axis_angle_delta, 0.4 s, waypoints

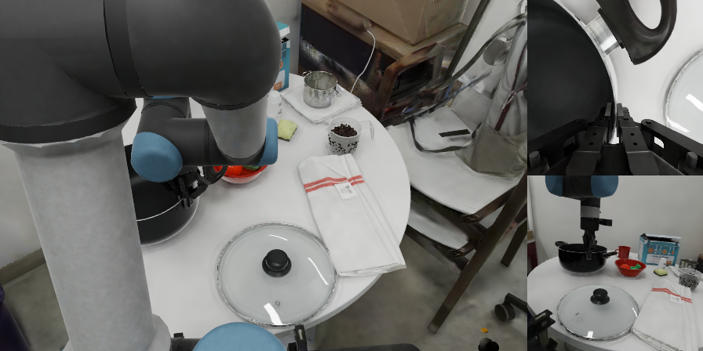R 460 23 108, -1 0 -100, -61 -79 1, 4. Camera -199 30 851, 67 -18 -72, -26 -97 0

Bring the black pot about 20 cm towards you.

position: -9.3 -1.9 1.9; rotation: 0.01 -0.01 1.00 29.9; gripper: 0.0
